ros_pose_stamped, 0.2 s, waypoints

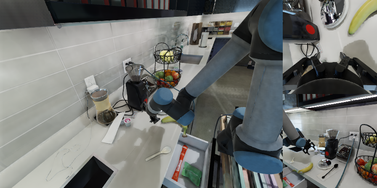R 478 60 91, 45 -29 -84, -81 27 -52, 73. Camera 228 529 607, 43 -72 -55, -88 -47 -7
pose: {position: {x: 0.4776, y: 0.0595, z: 0.0905}, orientation: {x: -0.545, y: 0.791, z: -0.257, w: 0.108}}
gripper: {position: 0.0732}

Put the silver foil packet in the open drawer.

pose: {position: {x: 0.5774, y: 0.0351, z: 0.0809}, orientation: {x: -0.521, y: 0.799, z: -0.254, w: 0.159}}
gripper: {position: 0.0850}
